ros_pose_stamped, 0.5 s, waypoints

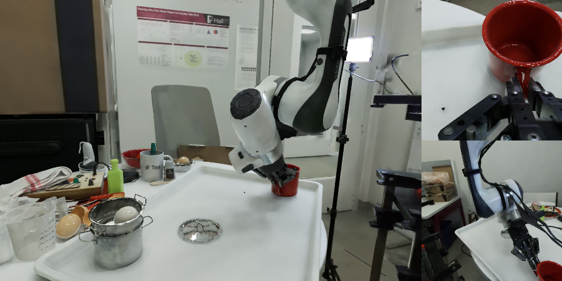R 437 -247 58, -13 -70 -70, -98 19 0, 13. Camera 345 485 323, 38 -90 -20, -92 -39 1
pose: {position: {x: 0.4365, y: -0.2471, z: 0.0583}, orientation: {x: 0.589, y: -0.710, z: 0.246, w: 0.298}}
gripper: {position: 0.0133}

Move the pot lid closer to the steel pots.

gripper: {position: 0.0451}
